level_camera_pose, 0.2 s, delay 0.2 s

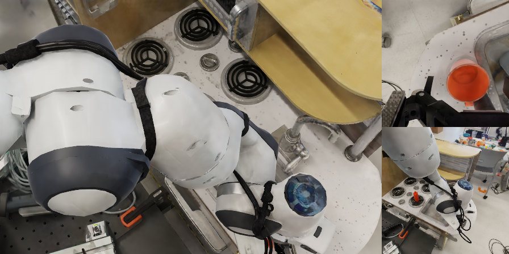R 176 1093 203, -2 100 0, -24 0 97, 88. Camera 1144, 0 92 39, 100 0 0
R544773301498600500476500597088

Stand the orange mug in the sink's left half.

R546778301499600500476500597083
